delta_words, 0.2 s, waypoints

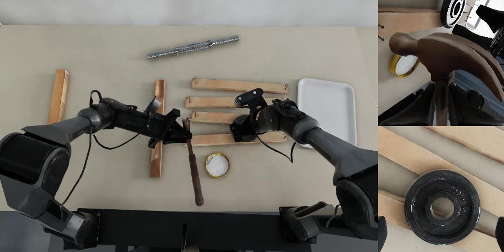R 191 774 283, -9 97 22, 92 0 40, 106. L -10 718 231, 87 47 -13, 49 -82 30, 13. Camera 851, 0 94 34, 100 0 0

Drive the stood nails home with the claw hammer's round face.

R right 0 open 1 L up 1 away 5 tipaway 1 ccw 1 close 13
